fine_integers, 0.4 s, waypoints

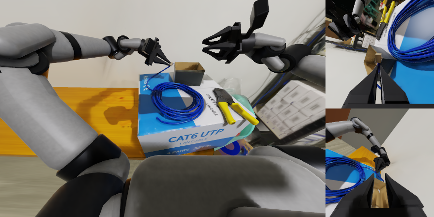R 440 -84 418, 9 99 -5, 78 -4 62, 27. L 488 39 342, -16 -88 -45, -37 48 -79, 5. Base. Camera 63 63 486, 71 1 -71, 1 -100 0
44038,-8414,41804,-9304,-17127,-17102,2729,48829,3862,34224,3468,-24019,14068,521,0,0,0

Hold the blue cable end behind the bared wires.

44031,-8418,41799,-9304,-17127,-17102,2762,49563,3817,33973,1141,-26905,11997,80,0,0,7
